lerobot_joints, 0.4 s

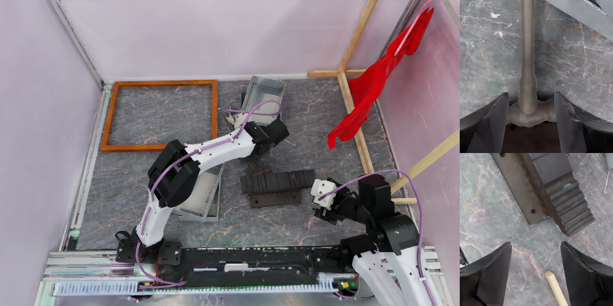R joints 17 25 36 -54 -29 -48, 141 -198 170, 46 66 -60, 89 -34 32, 56. L joints -51 119 96 -54 -33 -79, 326 -1 90, 53 20 -83, 49 -87 11, 49. Camera -165 30 998, 48 4 -88, 5 -100 -2
{"right_j1.pos": 16.7, "right_j2.pos": 25.0, "right_j3.pos": 35.9, "right_j4.pos": -53.8, "right_j5.pos": -29.4, "right_j6.pos": -48.0, "right_grip.pos": 63, "left_j1.pos": -51.1, "left_j2.pos": 119.4, "left_j3.pos": 96.0, "left_j4.pos": -54.4, "left_j5.pos": -32.8, "left_j6.pos": -78.7, "left_grip.pos": 56}

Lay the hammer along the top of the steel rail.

{"right_j1.pos": 16.7, "right_j2.pos": 25.0, "right_j3.pos": 35.9, "right_j4.pos": -53.8, "right_j5.pos": -29.4, "right_j6.pos": -48.0, "right_grip.pos": 63, "left_j1.pos": -51.1, "left_j2.pos": 127.4, "left_j3.pos": 98.3, "left_j4.pos": -54.9, "left_j5.pos": -32.2, "left_j6.pos": -78.2, "left_grip.pos": 57}
